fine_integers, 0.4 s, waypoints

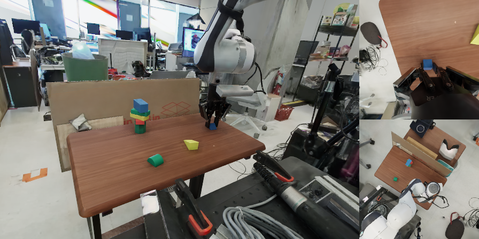R 620 -166 17, 1 0 -100, 9 100 0, 37. Camera 114 315 319, 77 -50 -40, -50 -86 9
62012,-16591,1664,1424,31333,53,3691

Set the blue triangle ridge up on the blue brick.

61955,-16453,2630,1423,31346,45,25
